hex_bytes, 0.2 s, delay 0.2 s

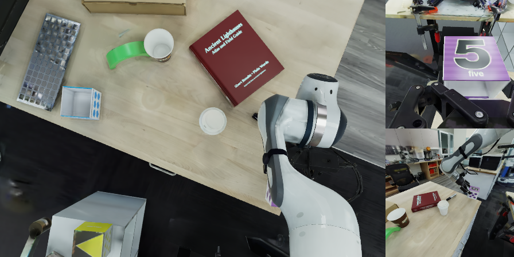R 270 918 -132, -8 59 -81, -99 4 12, 81. Camera 1026, 0 100 4, 100 0 0

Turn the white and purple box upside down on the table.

7C080482E80B8067F7145
